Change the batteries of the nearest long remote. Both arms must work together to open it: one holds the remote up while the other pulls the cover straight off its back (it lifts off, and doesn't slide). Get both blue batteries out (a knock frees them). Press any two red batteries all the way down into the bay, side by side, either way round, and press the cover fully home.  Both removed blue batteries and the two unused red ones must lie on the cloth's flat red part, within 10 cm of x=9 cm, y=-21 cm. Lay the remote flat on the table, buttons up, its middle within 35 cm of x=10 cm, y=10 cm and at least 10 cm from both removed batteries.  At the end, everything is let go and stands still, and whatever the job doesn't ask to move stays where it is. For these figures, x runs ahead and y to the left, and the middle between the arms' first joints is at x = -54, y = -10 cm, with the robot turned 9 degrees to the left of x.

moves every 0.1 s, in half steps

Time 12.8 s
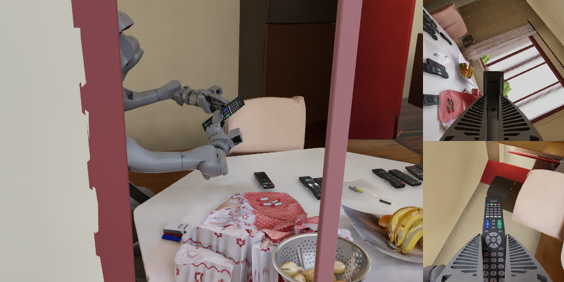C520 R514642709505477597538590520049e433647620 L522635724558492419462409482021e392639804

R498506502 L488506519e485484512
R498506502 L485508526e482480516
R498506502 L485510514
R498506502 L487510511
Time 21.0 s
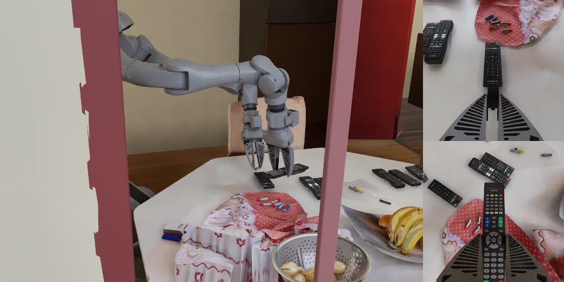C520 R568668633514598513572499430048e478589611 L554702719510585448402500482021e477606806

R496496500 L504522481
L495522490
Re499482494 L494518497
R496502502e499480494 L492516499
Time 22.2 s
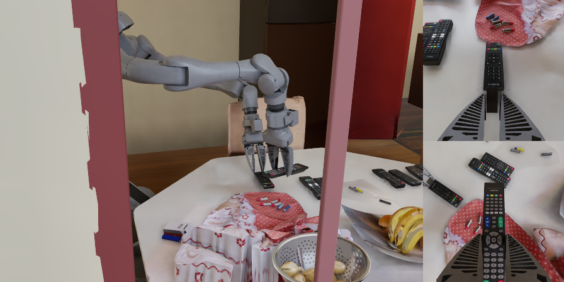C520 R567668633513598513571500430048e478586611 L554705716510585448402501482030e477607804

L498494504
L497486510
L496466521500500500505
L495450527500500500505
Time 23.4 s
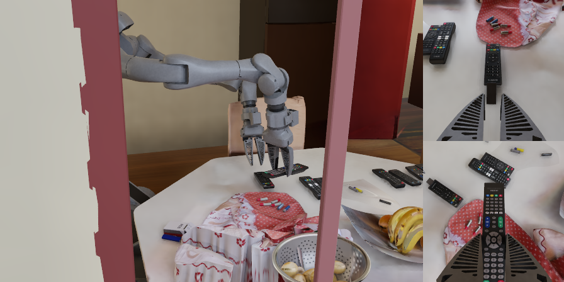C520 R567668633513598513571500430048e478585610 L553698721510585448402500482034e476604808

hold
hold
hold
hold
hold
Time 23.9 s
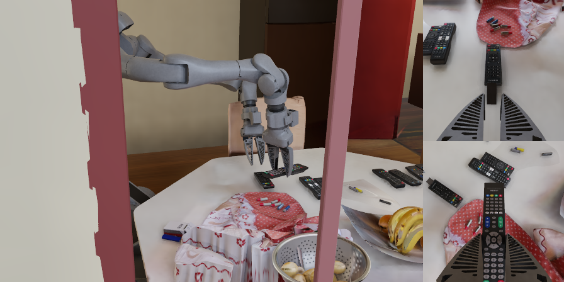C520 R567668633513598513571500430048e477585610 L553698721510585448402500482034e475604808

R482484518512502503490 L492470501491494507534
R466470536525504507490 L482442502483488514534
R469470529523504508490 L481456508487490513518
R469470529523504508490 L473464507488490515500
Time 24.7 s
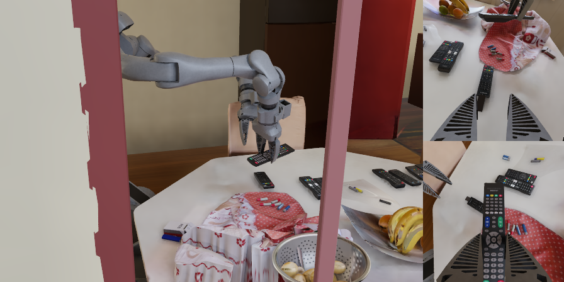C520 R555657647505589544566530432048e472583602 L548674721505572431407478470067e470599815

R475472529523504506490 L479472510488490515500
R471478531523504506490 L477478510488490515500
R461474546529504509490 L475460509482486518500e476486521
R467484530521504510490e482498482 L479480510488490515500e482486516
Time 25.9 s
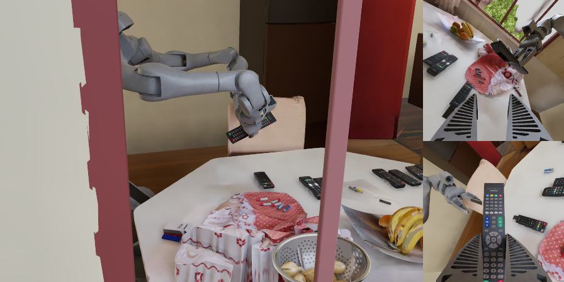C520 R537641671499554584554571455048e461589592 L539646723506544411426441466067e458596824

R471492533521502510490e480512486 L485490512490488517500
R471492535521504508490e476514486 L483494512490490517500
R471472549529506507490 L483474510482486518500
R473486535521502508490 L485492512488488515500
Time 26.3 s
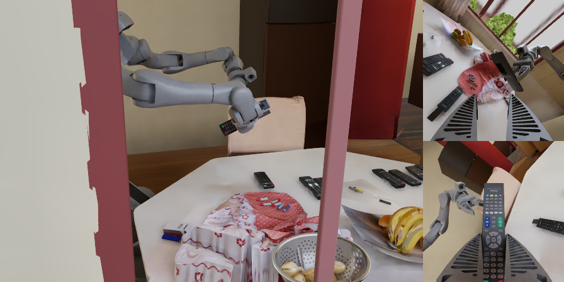C520 R532637679499539592549581466048e456593589 L537638724509535407434432468067e453597825

R472494537521502508490 L481502512490490517500e475492511
R470478555531504509490 L481480510482488520500e469488513
R472494537521504508490 L491492513488488515500
R472494539521504508490 L491498513490488517500
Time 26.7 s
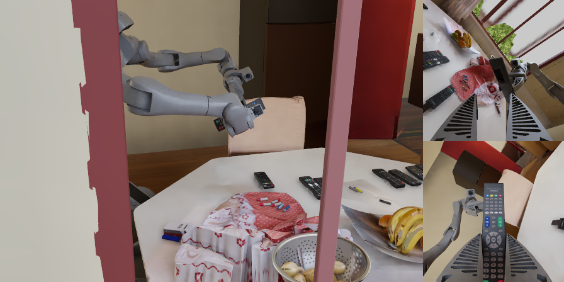C520 R527634689500522598543588480048e452599588 L534632725513525404445421472067e447595828

R469480553529504509490 L487482511484486520500
R474492539523502508490 L487498511488490515500
R476494539521502508490 L485508510490490515500
R475486547525504507490 L489490509486488516500
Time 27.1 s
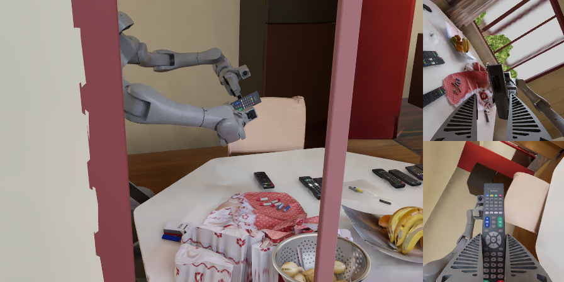C520 R523630698502504600538592495048e448604588 L532625727518515403455414478067e442595829

R473494545523502508490 L487500507488490517500
R482502524513500505490 L490512505495494513500
R484498522511500505490 L494510505495494509500
R484492524513502505490 L494502505493494509500
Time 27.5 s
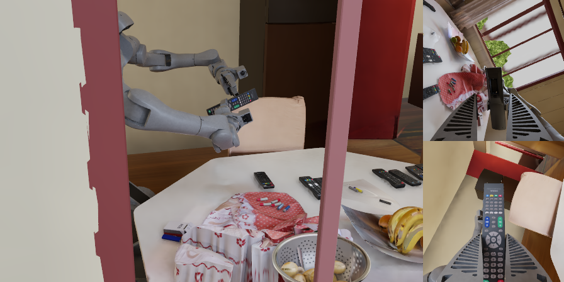C520 R520629704503494600536593504048e446608588 L530622727522510403461410482067e438595830

R482498524511500505490e486526505 L492506505493494509500
R484500520509500505490e489524507 L494508505495494509500
R484504518509500505490 L496510502497496508500
R489500513506500503490 L498510502499496506500
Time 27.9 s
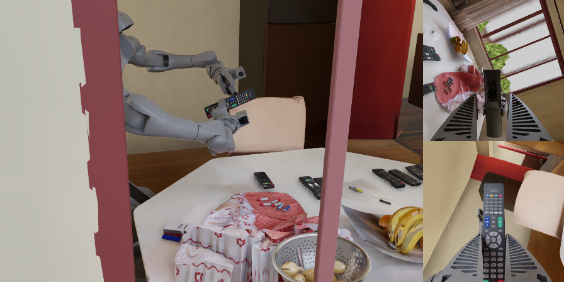C520 R518629707504489599533594509048e445611589 L529621728524508403465407484067e435596831

R491496511506500503490 L498506504e490514499
R491496511506500501490 L496510502498498504500e490516499
R491496511506500501490 L494508501495498507500
R491496511506500501490 L496506502497496506500
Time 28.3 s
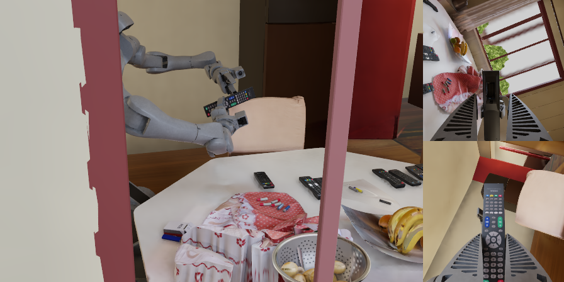C520 R518628709505486599533594512048e444613590 L529619728525506403467407486067e434598831

R491496509 L498512502
R492498505 L498514502
R496500500 L500512502
L500512502
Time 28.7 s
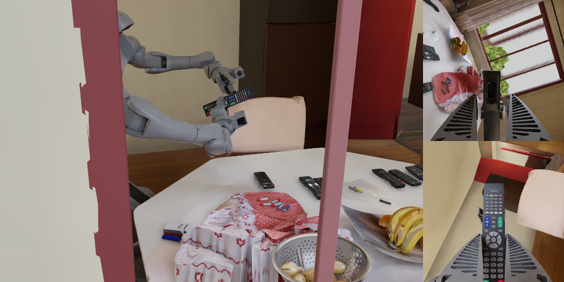C520 R517628710505484599533594513048e444613590 L529619728526506404468406486067e433598831

L500512502
R496500500 L502512500
L502508500
L500504500
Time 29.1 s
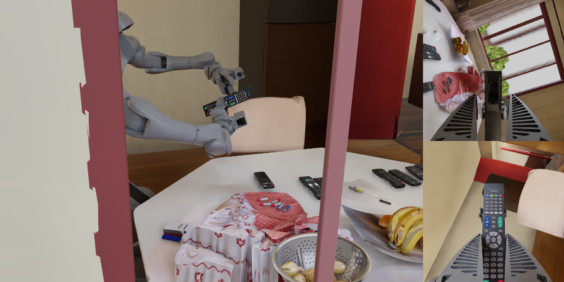C520 R517628710505484599532594513048e444613590 L529621728526506404469406485067e433598831

hold
hold
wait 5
L508502477
L513502452498500498500
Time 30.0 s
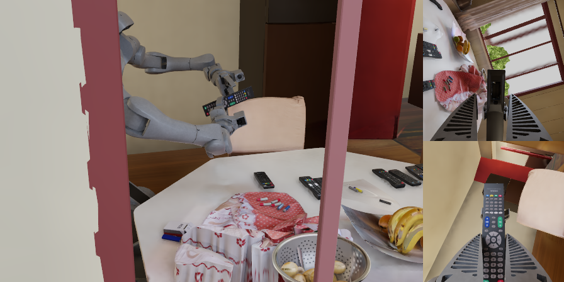C520 R517628710505484599532594513048e444613590 L529623725526506404471406486067e434599831

L520492444
L522484443
L518482462e519524490
L512482481e509524493
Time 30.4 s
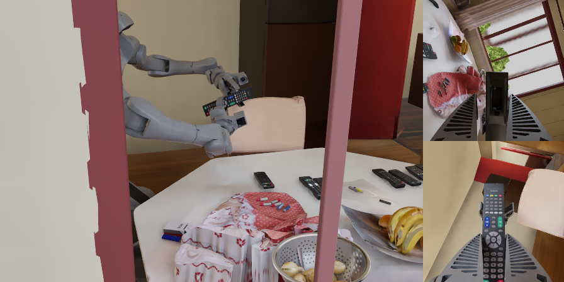C520 R517628710505484599532594513048e444613590 L533623716527506404470406486067e438602829

L503486490
L499490494
L500492496500502498473
L500494496500502498473
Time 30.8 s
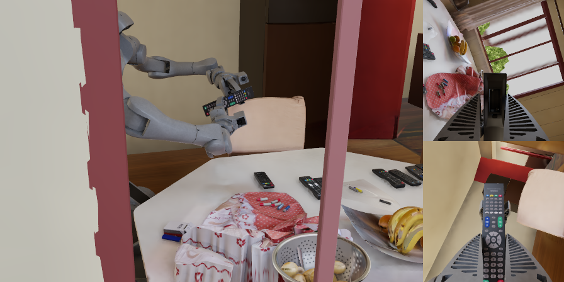C520 R517628710505484599532594513048e444613590 L533622715527505404469406487048e438603829

L500494498500500498489
L502498500500500500495
L500500500500500500495
L500502500500500500495
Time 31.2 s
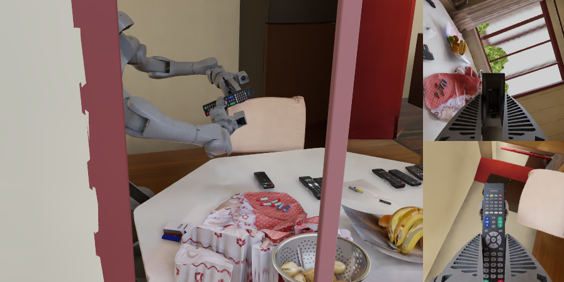C520 R517628710505484599532594513048e444613590 L533622715526505404469406487045e438603829

L500500500500500500460
hold
hold
hold
hold
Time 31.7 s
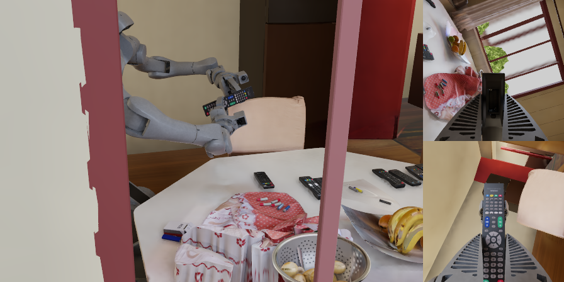C520 R517628710505484599532594513048e444613590 L533622715526505404469406487045e438603829

R500502500500500502519
R500502500500500502519
R500500500500500500518
hold
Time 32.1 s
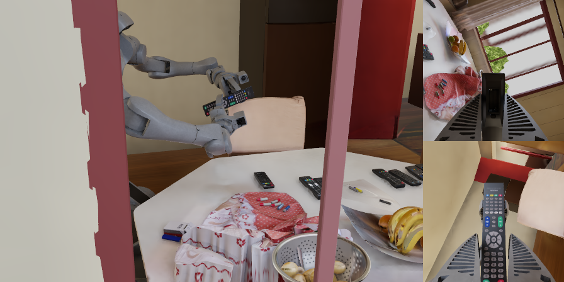C520 R517628710505484599532594514065e444613590 L533622715526505404469406487045e438603829

hold
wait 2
R501504486
R499506470
R497512448
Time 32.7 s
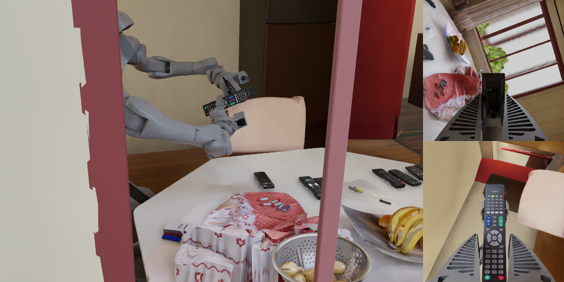C520 R516628706505483598533593514065e443613589 L533622715526505404469406487045e439603828

R495516432
R511524449486498497463 L495522494509510491490
R525528473473496495463 L491544489520520484490
R532520483469496491482 L495536488522524480490
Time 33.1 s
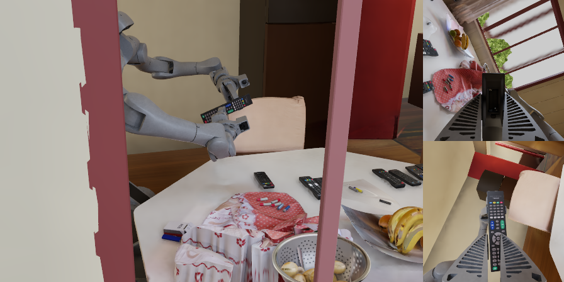C520 R518634697503495600534594504025e444609588 L530630714518513402462410481045e444604827

R533516485469496489500 L497528488520526480490
R534516482469496489500 L497528486520526480490
R534518482469494489500e535482510 L499526486520524478490e555468486
R534520482469494489500e536484514 L497526486520524478490e553462486
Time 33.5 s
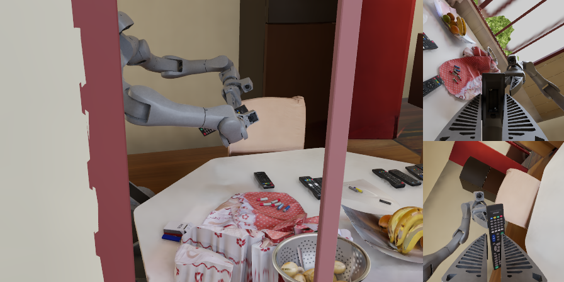C520 R524638693499518598540590484027e450604589 L528641711502528404447419476045e455601823

R528526483469496493500 L505526493522524476490
R530524481469496491500 L503524490522526478490
R534520480469494489500 L501526488520526478490
R534524478469494489500 L501526488520524478490
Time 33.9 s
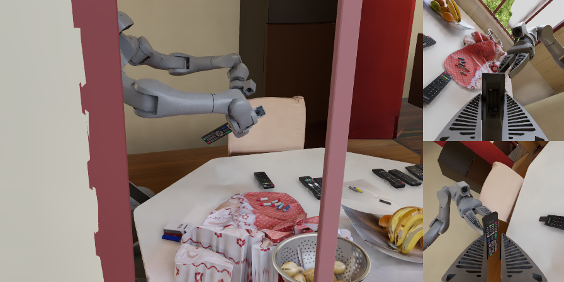C520 R530645689498539592546582466027e457600592 L527651710490544411432432474045e465597819

R532528479469496491500 L501528486520524478490
R532528477469496491500 L501528486520526478490e546468477
R532528477469494491500 L501528486520526478490e546464475
R534530474469494491500 L507522489522526476490
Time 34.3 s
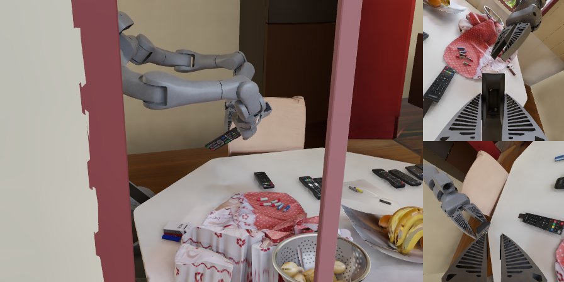C520 R536652684497559581552570451027e464595596 L525661709481560422419445477045e473593815

R534532474469494489500 L505524487522526478490
R534534474469496489500 L503528486520526480490
R531534473469496491500 L501528486520528480490
R531536471469494491500e529462523 L501528486520528478490
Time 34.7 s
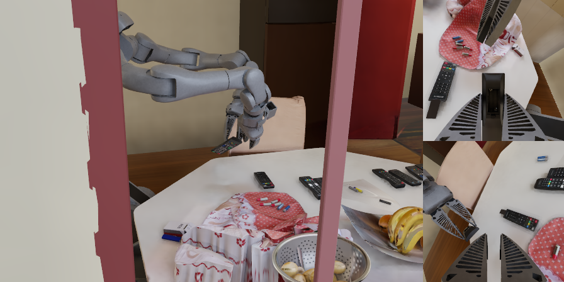C520 R541661678499576565557554439027e470591601 L525670708477574437410460486045e480589809

R533536470469494491500e529462525 L503528486520526478490e535464468
R545524473470494487500 L501532488522526480490e536462464
R539534470469494489500 L511522489520526478490
R533542466469496491500 L507526487520528478490
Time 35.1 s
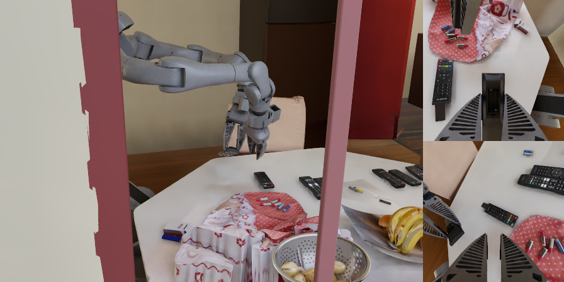C520 R548669672502588547563536431027e475586606 L524679708478586455404474497045e487584801

R533542466469496491500 L501530488522528480490
R533544464469494491500e523480532 L501530488522528480490e531468453
R533546464469494491500e522480534 L501530490522526480490e531464451
R543534469470494487500 L513524489520526478490
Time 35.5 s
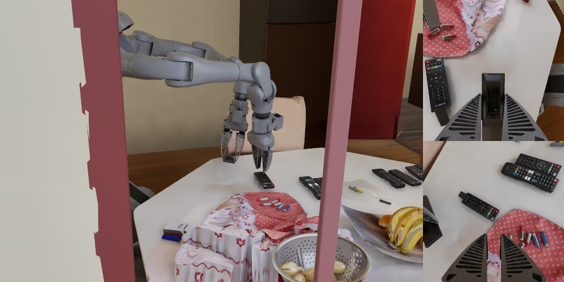C520 R554679664506596526567516427027e479585613 L524688707482595473402485512045e493580792

R539542468469494489500 L511526489522526478490
R532550462469494491500 L505530491522526480490
R526556463471496493500 L503530490520526480490
R516538476481498496500 L505516491513516487490e514474456
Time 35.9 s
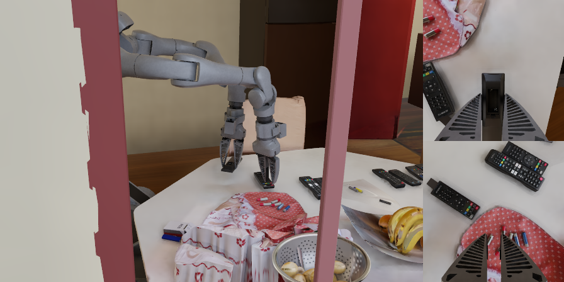C520 R561688657512599507570497428027e482587621 L524695706492599490404494527045e497578781

R512534479482496498500e511500529 L505512491511514489490e512472457
R517538470479496496500e511500533 L512512495513516487490
R529522485483496492500 L507516493513516487490
R519512494489498495500 L508508495509510491490
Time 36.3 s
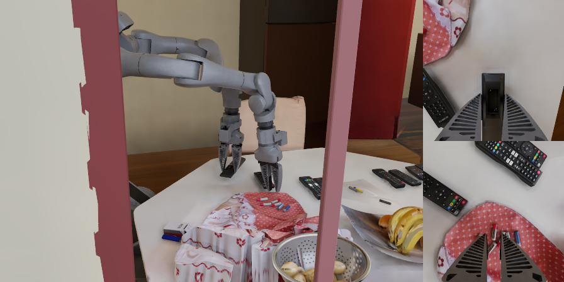C520 R564695652515599495571486431027e484588626 L524699706498600499407498536045e499576773

R504508498 L508510495504504496490
L508516499
L504522502
Re502484498 L496526500e501504492
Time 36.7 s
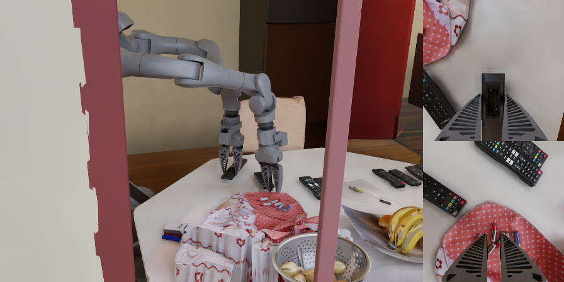C520 R563696652514599494571486431027e484588628 L525701705500600500407500537045e500577771

Re502482498 L496522500e501502492
R515488507 L500508498
R504498502 L504504498
L502508498
